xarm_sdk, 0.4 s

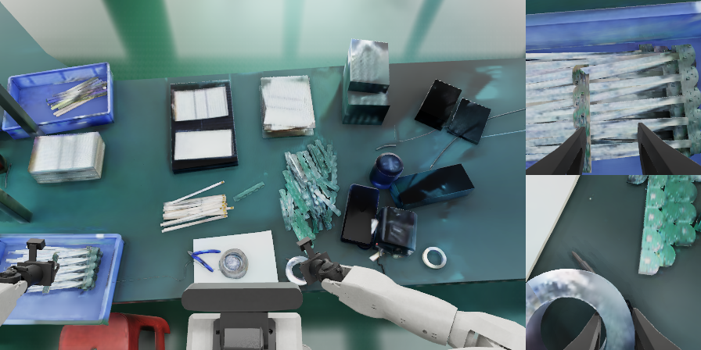R 390 -185 64, 43 24 -87, 50 -87 1, 24. L 371 640 132, 48 -2 -88, -7 -100 -1, 40. Camera 32 -32 1368, 47 0 -88, -1 -100 0
right.set_servo_cartesian([390.4, -184.6, 64.4, 179.2, -29.5, 30.3])
right.set_gripper_position(227)
left.set_servo_cartesian([370.6, 640.4, 131.5, -179.1, -28.5, -4.4])
left.set_gripper_position(376)

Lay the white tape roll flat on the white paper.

right.set_servo_cartesian([397.4, -112.7, 61.3, 180.1, -30.0, 29.7])
right.set_gripper_position(0)
left.set_servo_cartesian([370.6, 640.4, 131.6, -179.1, -28.5, -4.5])
left.set_gripper_position(381)
